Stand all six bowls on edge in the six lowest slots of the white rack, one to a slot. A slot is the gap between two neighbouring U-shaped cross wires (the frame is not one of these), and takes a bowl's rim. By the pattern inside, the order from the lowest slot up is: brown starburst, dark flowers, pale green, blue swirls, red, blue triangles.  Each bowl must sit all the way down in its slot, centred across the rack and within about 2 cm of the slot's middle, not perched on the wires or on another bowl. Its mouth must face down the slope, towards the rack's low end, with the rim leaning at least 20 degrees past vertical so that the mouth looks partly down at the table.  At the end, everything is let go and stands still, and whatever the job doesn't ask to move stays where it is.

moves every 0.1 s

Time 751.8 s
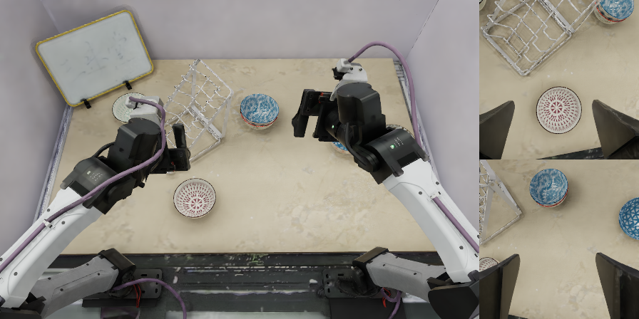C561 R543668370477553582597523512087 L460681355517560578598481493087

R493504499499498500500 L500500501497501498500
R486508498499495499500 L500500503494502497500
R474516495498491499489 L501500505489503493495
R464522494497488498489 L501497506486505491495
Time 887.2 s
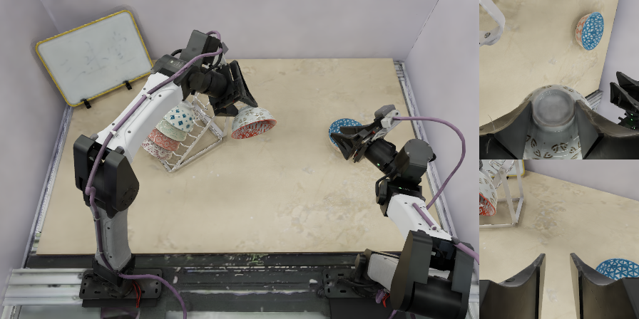C561 R564690378438503578578510561028 L505684390561571534575434502049

R530525521482503499505 L469454503529518502490
R530525521482504499500 L469457503529518503490
R529524520482504499500 L469462503528518504490
R529523521482504499500 L470466504528518505490
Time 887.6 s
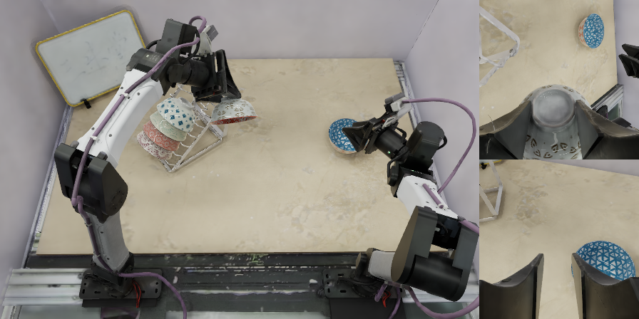C561 R574695385444517581583519553031 L495676392564565540576440475049

R531524522482504499500 L470469505527517505490
R533525522482505499500 L470469505528517505490
R534527520482505499500 L469470507528517505490
R533527519482505499500 L468471509529517506490
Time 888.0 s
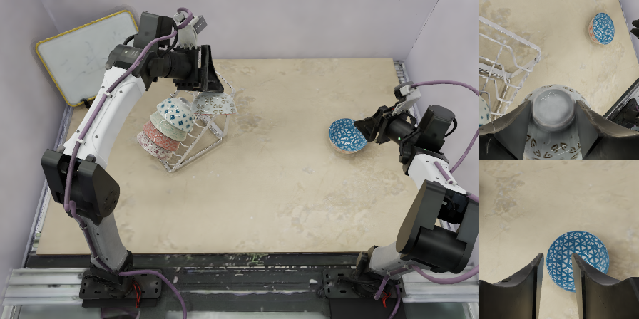C561 R585700393451530582587525543031 L484671396566560545574452453049

R533527518482505499500 L468474512529516506490
R532528518482505499500 L469476514530515506490
R530529515484505500500 L469477514531515506490
R527529513485504500500 L470478514531515507490
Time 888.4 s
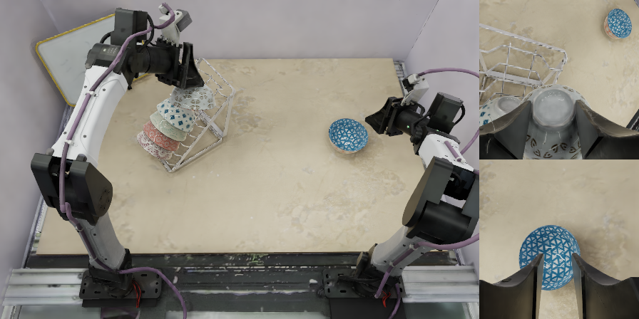C561 R595706400457543580590528533031 L473669401568555549571470436049

R517530507489502501500 L472481511531514507490
R509528503492500501500 L476483510529512506490
R502524500496499501500 L482486506525510504490
R500516500498498501500 L491487504520508502490
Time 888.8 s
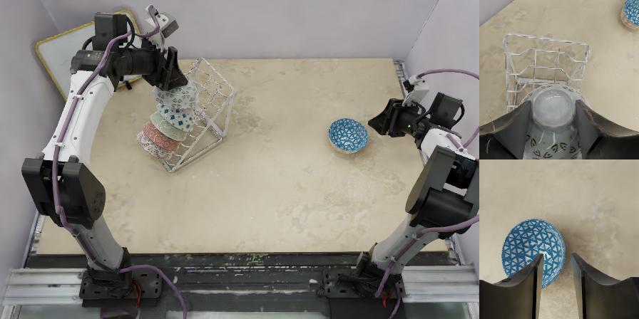C561 R599713401460549578591530528031 L464670404569550552566487426049

R499511500 L497489503516507501490
R498510499 L501492501513505500490
R498509499 L501493500511504500490
R498509499 L500493500510502499490
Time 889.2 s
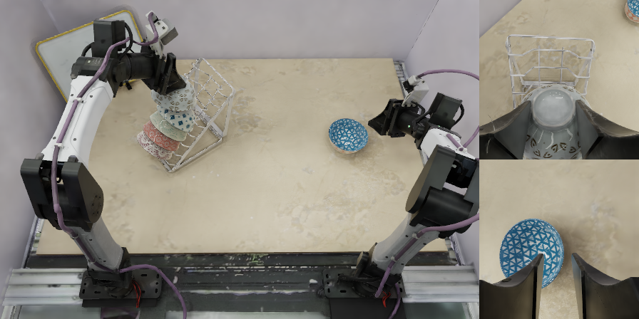C561 R599714401460549577591530528031 L463673404570548552563492423049

R498509499 L500490501509502499490
R498506499 L500490501509501499490
R497502499 L500489501509501499490
R497499499 L500489500508501499490
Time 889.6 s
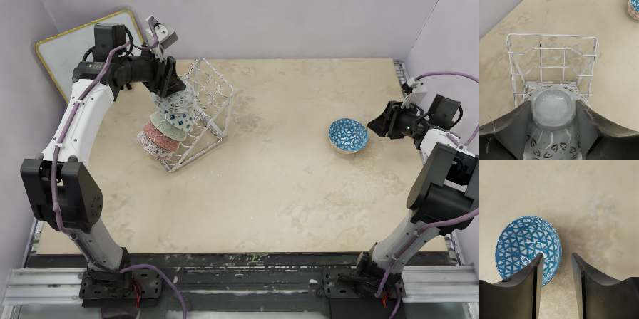C561 R599716401459550577591531528031 L463675404570547553562494422049

R497499499 L500486500507501499490
R498499499 L501483500507501499490
L501483499507501498490
L501483499507501498490
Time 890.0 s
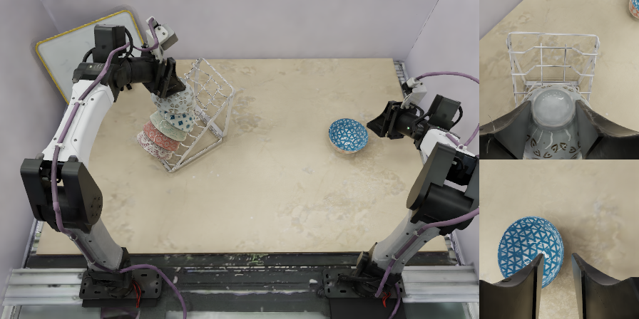C561 R599715401458549576590531530031 L463675404570547553562495422049

L502483499507501498490
L501485499506501499490
L501489499504500499490
L501497500
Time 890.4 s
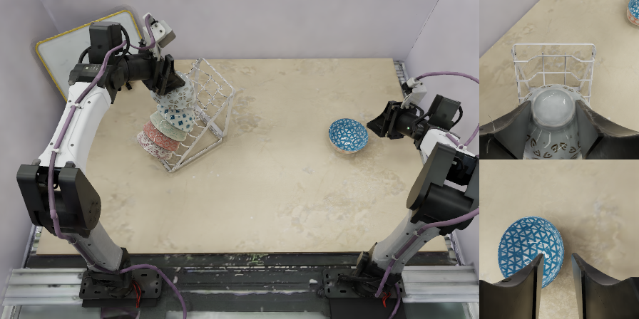C561 R599715401458549576590531530031 L463670404572542555561500421049

L500502501
L500505501
L500505500
L500504500
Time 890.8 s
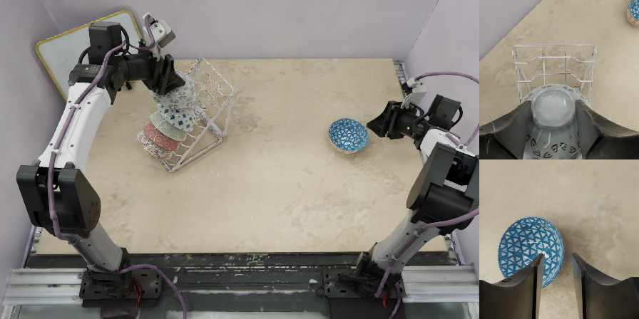C561 R599715401458549576590531530031 L463670404572542556561500421049

L500504500
L500503501
L500503501
L500503501
L500503501
R498509501501500500500 L496497500503500500490
R497519502503501499500 L493492500506499500490
R493528507503501499500 L495500500506499500490
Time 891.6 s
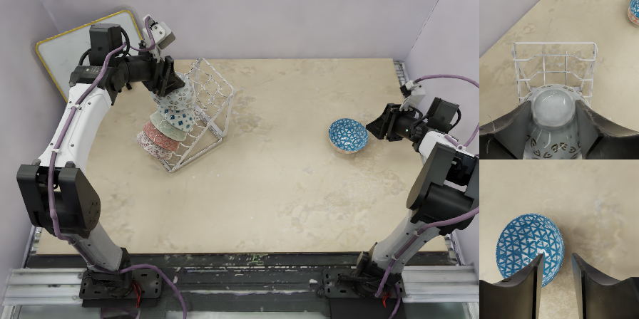C561 R598718400458549577590531530031 L463672404571542556562499421049

R490532513503500499500 L496505500505499500490
R490528518503501499500 L500509501505500500490
R489523520503501499500 L502511504504500500490
R493514516503502499500 L504512504504500500490
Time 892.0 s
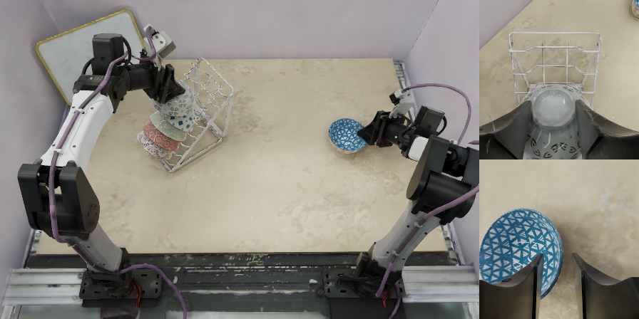C561 R595728402457548576590532530031 L462678404571543556562499422049

R497507514503502498500 L505510504503500500490
R500503509503502499500 L502514502501499501490
R500502507 L502517499498499502490
R499503505 L503517499497499504490
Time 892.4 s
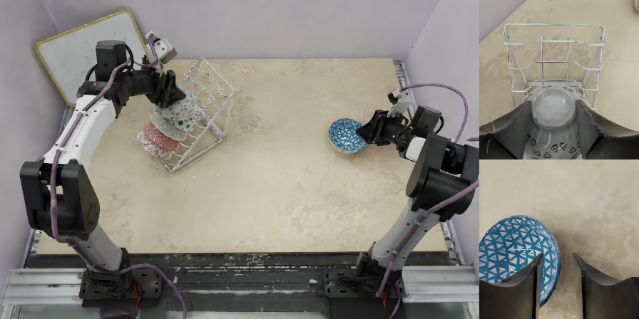C561 R595728404458547578590530531031 L462683404571543556562499422049

R498504504 L504515500496499505490
R498504504 L505512501496500505490
R498504503 L504513502495500506490
R499503502499501500469 L503511503495500506490
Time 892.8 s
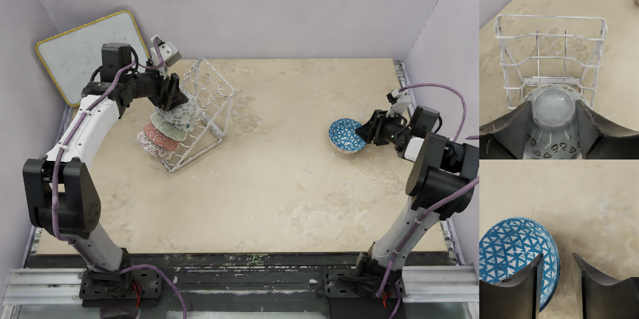C561 R595729405458547578590530530026 L463686403570547554563497422049

R500501501500501499469 L502507504496500507490
R501500501500500499480 L502505503497500507490
R501500500500500499494 L502505502497500508490
R501500500500500499494 L502505502497500508490
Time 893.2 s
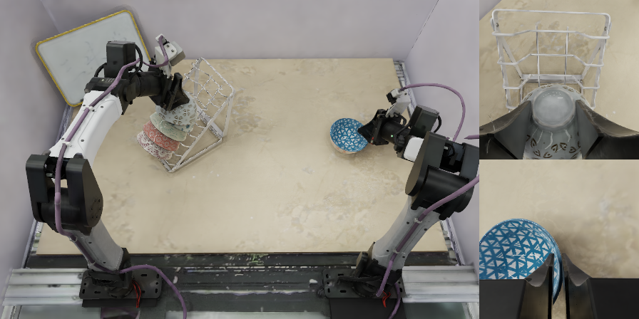C561 R594729405459547578590531529007 L464688404568551553563497422049

R501500500500500499494 L502506503496500508490
L502506503496500508490
L503507502495500508490
L503508502495501509490
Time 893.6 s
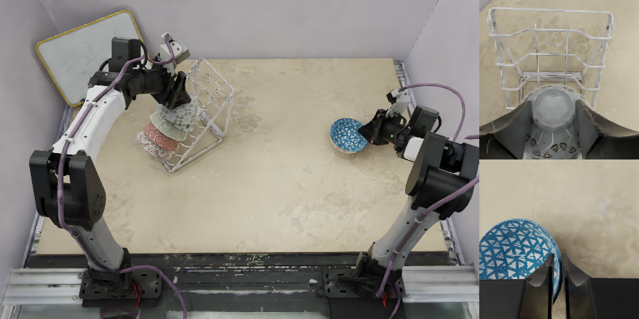C561 R594729405459547578590531529007 L465688405565556551563497423049

L502509502495501509490
R501493500 L502510502495501509490
R501487500 L502511501494501509490
R500477500 L501511501494500510490
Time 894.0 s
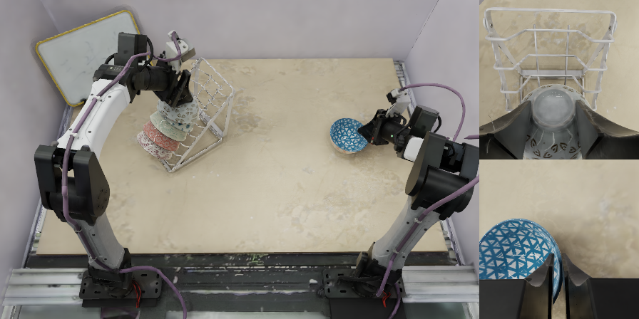C561 R594729405459547578591531529007 L466689406563560549563497422049

R500468500 L501512500493500510490
R500466501 L500511498494500509490
R500466504503499500494 L499512498493500509490
R500466508506498500494 L499512497493500509490
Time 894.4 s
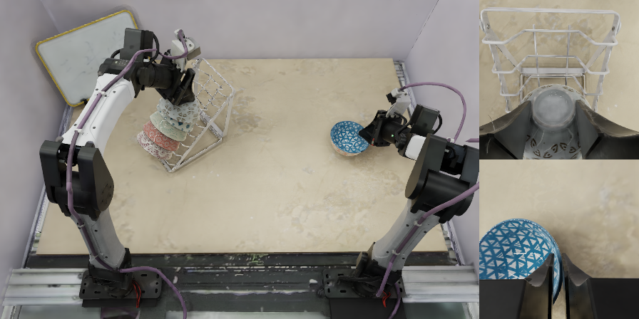C561 R595729403460552575591532526007 L467690407560564547563498422049

R499466510507498500494 L499513498492500510490
R499465511508498500494 L499514497492500510490
R500465511509498500494 L499515496491500511490
R500464512509498500494 L499515496491500511490
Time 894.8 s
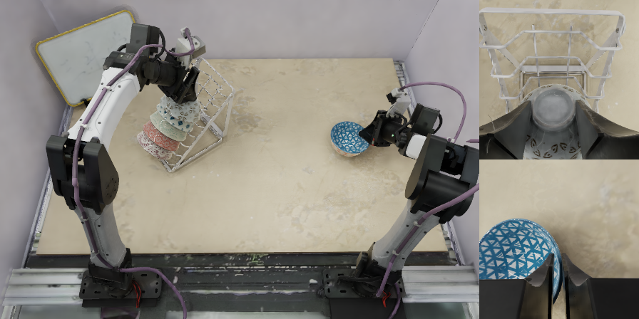C561 R595728403461553575591532525007 L468691408557569545563498422049

R499466511509498500494 L499516495490500512490
R498475508507498500494 L498516494490500512490
R496489503503498502494 L499513495492501510490
R496501499500498503494 L499511496493501508490
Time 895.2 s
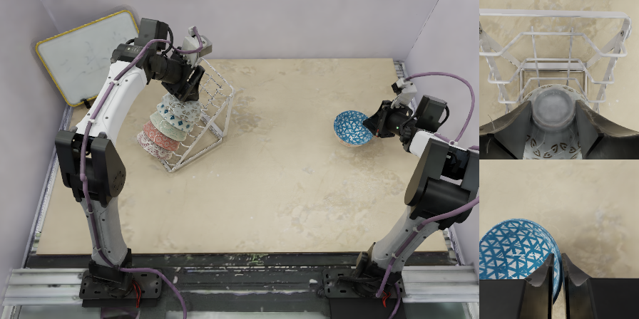C561 R595719406460547579591528529007 L469692409553574542563498422049

R497505499 L500509498495501506490
R498506499 L501508500496501505490
R500506500 L502506501498501505490
R501506500 L503505501498501505490
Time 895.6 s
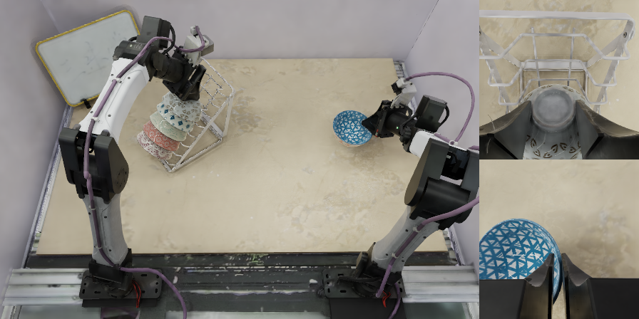C561 R594719405459546578591530530007 L470692410552575540563498422049

R501506500 L503505501499501504490
R501506500 L503504501499501504490
R501506500 L502504501499501503490
R501505500 L502504501499501503490
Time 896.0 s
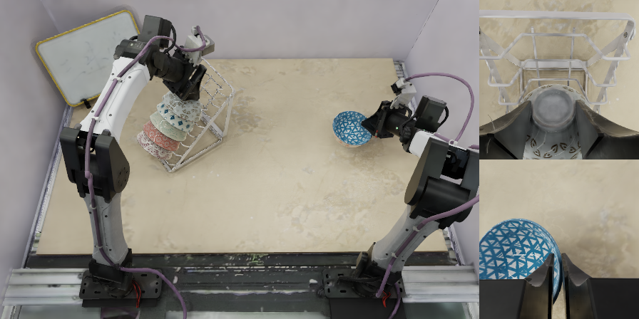C561 R594720405458547578590530530007 L470692410552576540563498422049

R501503500 L502504501499501503490
L502505501499501503490
L502504501500501503490
L502504500
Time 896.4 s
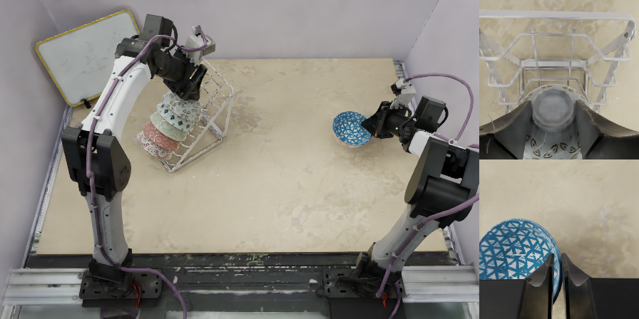C561 R594720405458547578590530530007 L470693410550577539563498422049

L502504501
L501503500
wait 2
R497497497502498497494 L500500500
R494493494504496495494 L501500501
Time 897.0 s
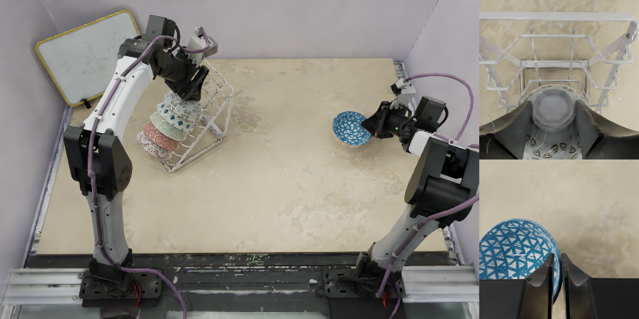C561 R594720405458547578590530530007 L470693410549578539562500422049

R488486489508493492494 L501500501500500500514
R481480483511490489494 L501500501500500500513
R475471478515486486494 L500498500500500500512
R472463477518484484494 L499497499
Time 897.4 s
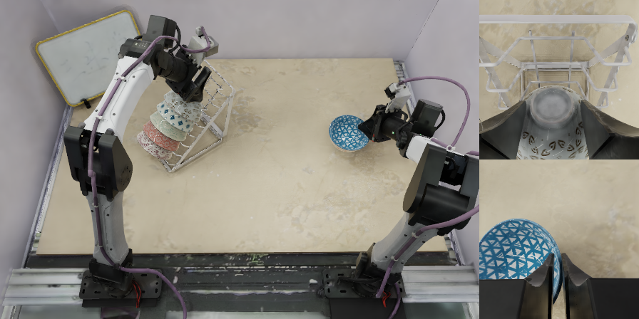C561 R590717401456545578590521538007 L471693410550577540562500422061

R472462477520483482494 L496489497
R471466476520482482494 L493480495
R471470475519482482494 L488472491
R471473475519482483494 L483471485497500501500
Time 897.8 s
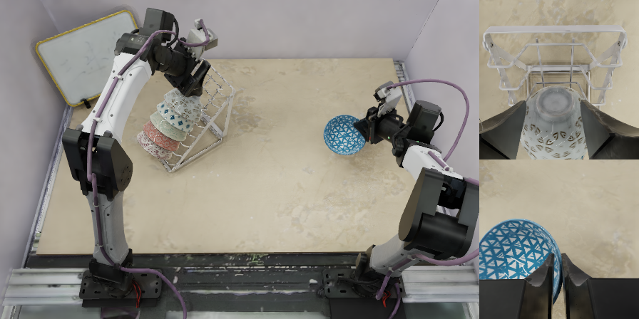C561 R582707396451538578584499554007 L471686411550575542562503421061

R471474473519483483494 L488476479492499499500
R471476472519483483494 L496479475487498497500
R471477472519484483494 L512488473482496493500
R472478473519484484494 L526498469477495490500
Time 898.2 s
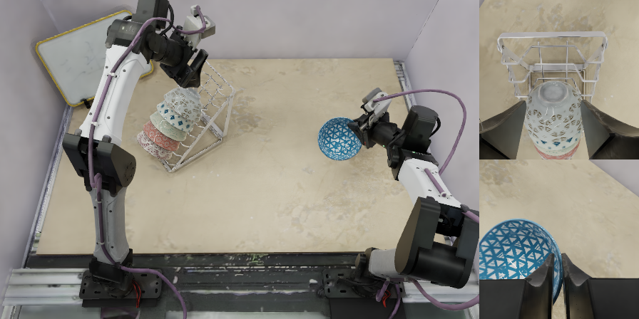C561 R574698389444531577574477563007 L471677409552575542562501422061

R480487479513488488494 L522507470477494491500
R481489479512489488494 L531509467476495490500
R481491478512489488494 L535506467477494488500
R483495479510491489494 L529502472480494489500
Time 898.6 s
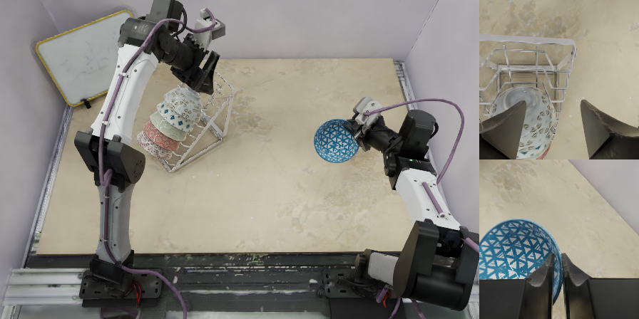C561 R569692385439526575564461566007 L481679403557576531564483425061

R480492477512490489494 L533502471480493488500
R480490477513489488494 L535503471478492488500
R483495480510491489494 L530505475480493490500
R482493478512490488494 L533501473480493489505
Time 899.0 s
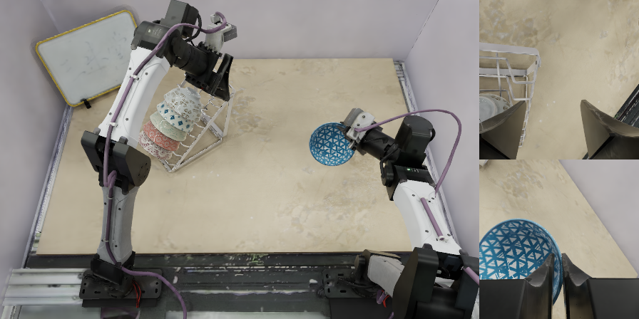C561 R563687380434523572553447566007 L491679397562574524565468431061

R481493477513490488494 L536502473479492488505
R484498480510492490494 L528503477481493490500
R482496477512490489494 L532499475481492489500
R482495476514490488494 L534492475482492487500
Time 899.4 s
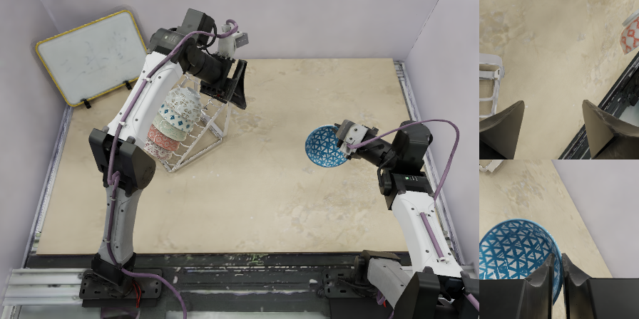C561 R558683374429520568542435563007 L501683391567573515565453441065

R479495473517489486494 L539492473479491486500
R477493470519488485494 L543488471478491485500
R477493471520488485494 L544483472478490484500
R479496472520488485494 L544483473477490484500
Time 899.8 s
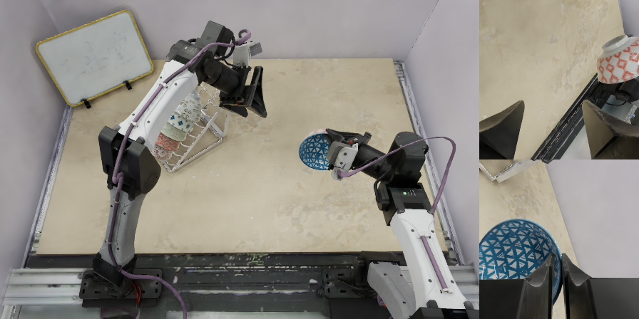C561 R550677366423515562527419553007 L514686385573568507564437456065

R480500473520489486494 L543482474477490485500
R482502476519490487494 L540480477478491486500
R488504483515494489494 L529480482483493488500
R490503488514495490494 L524482485484494490500
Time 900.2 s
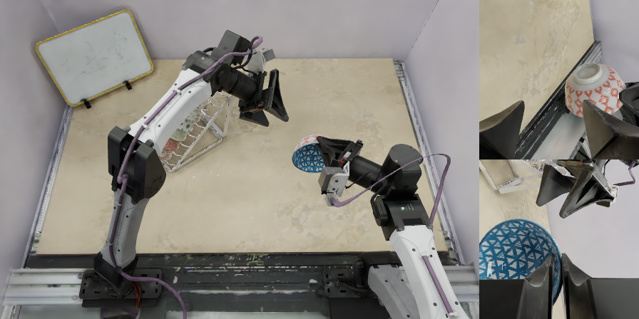C561 R544674359417512555513409540007 L526685380579561501559424472065

R492504491512496491494 L519486487484495492500
R493506493512497492494 L518487488485495493500
R495506494511498493494 L517490487486496494500
R496505497510499493494 L514494488487497495500
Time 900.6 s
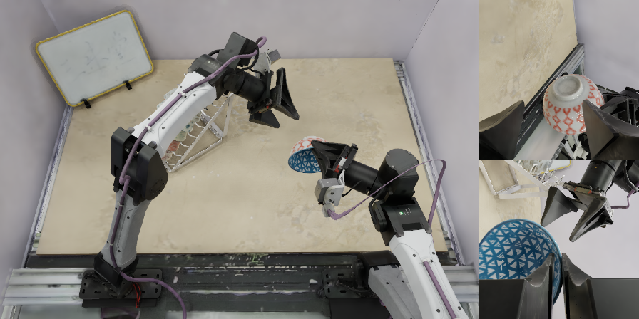C561 R541674355414511551507406532007 L532682378583556500555419481065

R497503499509500494494 L511498490488498496500
R498501500509501495494 L509498492489498497500
R499501501509501495494 L508499492489498497500
R499501501509502495494 L508501492489499497500
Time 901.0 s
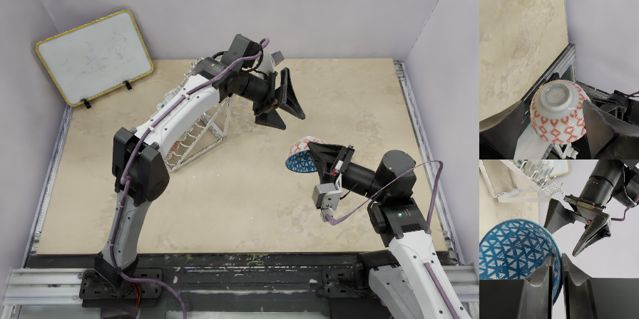C561 R539674354413511548503404528007 L535681377585553498552416486065

R499501501510502495494 L508503492489499498500
R501501502508502496494 L505503493491500499500
R503502504507503497494 L503504494492500500500
R505502505506504497494 L500505495493500500500
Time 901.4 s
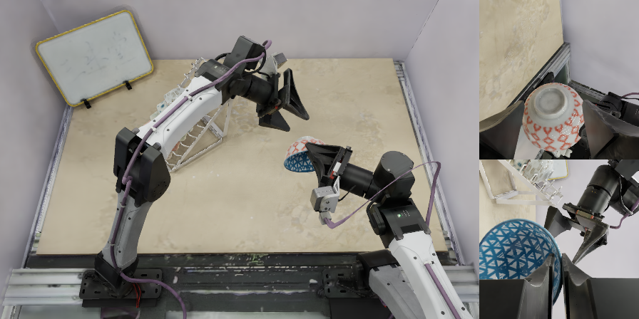C561 R537673353412511547501403525007 L537680376586552497551415489065

R504502505505504497494 L499504496494500500500
R505503505505504497494 L499503496494500500500
R504503504504503498494 L498504496494500500500
R503501502503502499494 L498504496494500500500
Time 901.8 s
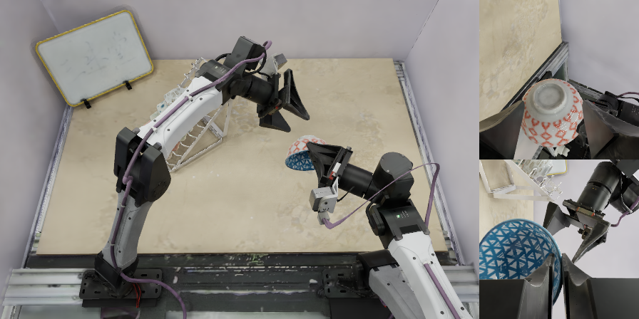C561 R538674354414511549500403522007 L537681375586551496551414492065

R501499501 L498504497496500501500
R501497501
R500498500
hold
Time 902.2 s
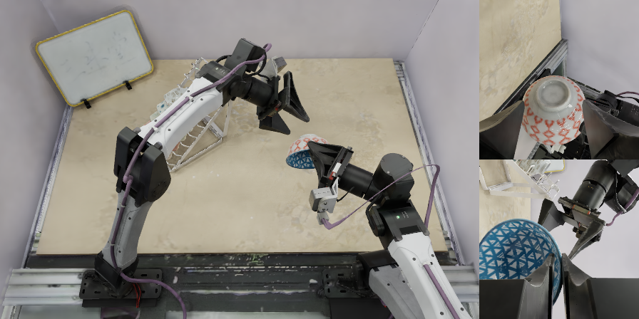C561 R539674355414510551500402520007 L537682374586551494551414494065

hold
hold
hold
hold
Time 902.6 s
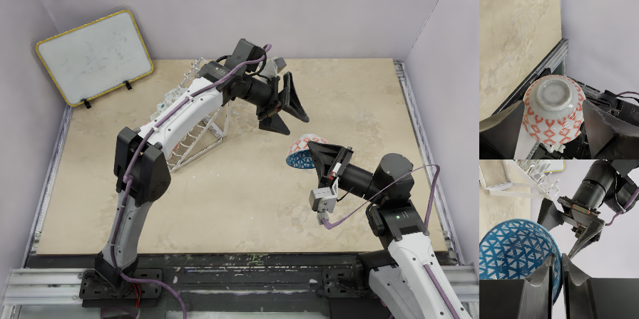C561 R539674355414510551500402520007 L537682374585552494551414494065

L499499502
L500498502
L500498502
L507500499503498498500
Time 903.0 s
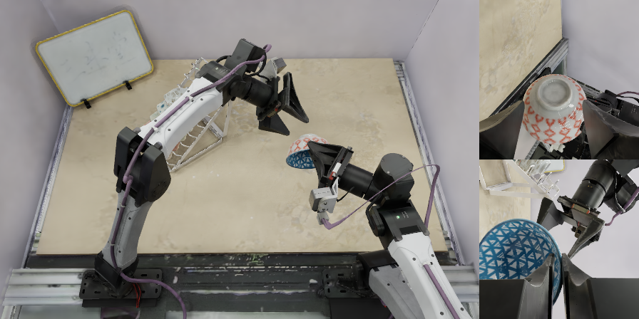C561 R539674355414510551500402520007 L537682374585552494552415495065

L513502497505495498500
L516506493505495498500
L516502488505496499500
L515491488507497497500
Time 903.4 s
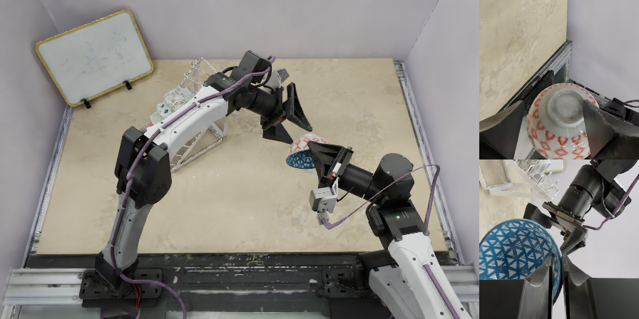C561 R539674355414510551500402520007 L540689372584553494553415498065

L510484493507497496500
L507485496507497497500
L507488496506498497500
L507491494505498498500
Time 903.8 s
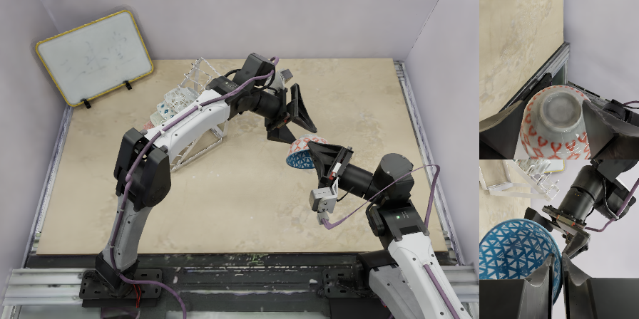C561 R539674355414510551500402520007 L543688371585552496552415496065

L507493492504499499500
L506492493504499499500
L504490495504499499500
L503490496504498499495
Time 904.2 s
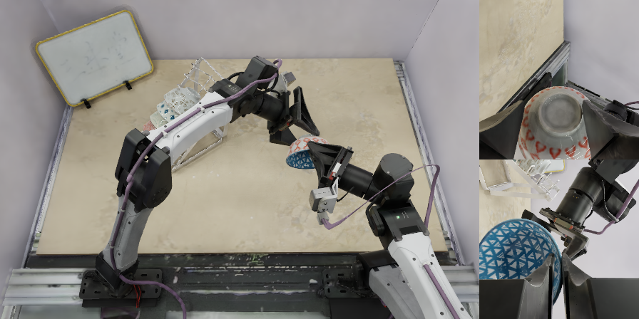C561 R539674355414510551500402520007 L544689369585552495552415496065

L502491497504498499495
L502491497505498499492
L502491497505498499495
L502492497504498499493
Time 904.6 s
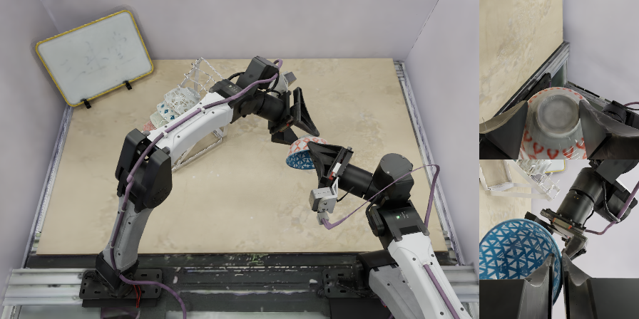C561 R539674355414511551500402521007 L544689369585552496552414496056

L501492497504498499495
L501493496504498499493
L500494496504499499495
L501494497503500499460
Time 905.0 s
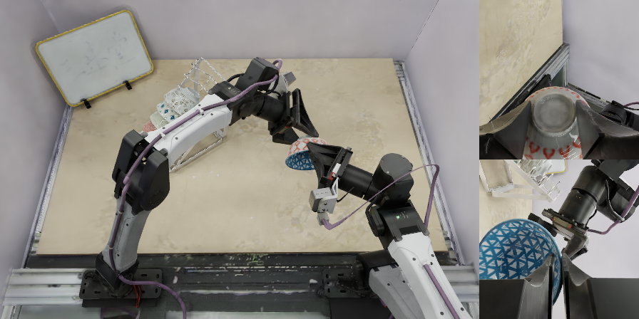C561 R538674354414511550500402521007 L544688368586552498552414495048

R501499501 L501496499502500499460
R501498501 L501496500502500499460
R501498501 L501496500502500499460
L501497500502500499460
